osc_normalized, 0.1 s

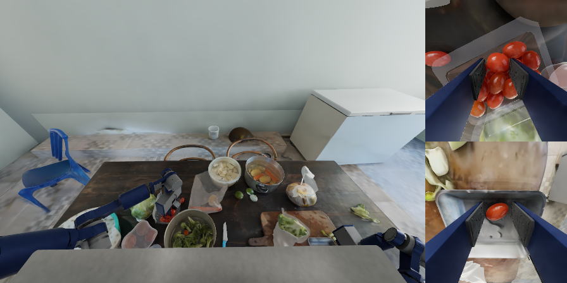R 243 -572 51, 0 -1 -100, -100 -1 0, 38. L 462 227 40, -12 9 -99, -91 40 15, 35. Base. Camera 115 -2 858, 76 -1 -65, -1 -100 0

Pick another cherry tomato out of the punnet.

[-0.003, 0.007, 0.104, 0.011, 0.004, 0.000, 0.10, -0.003, 0.004, -0.002, 0.000, 0.000, 0.000, 0.31, 0.000, 0.000, 0.000]
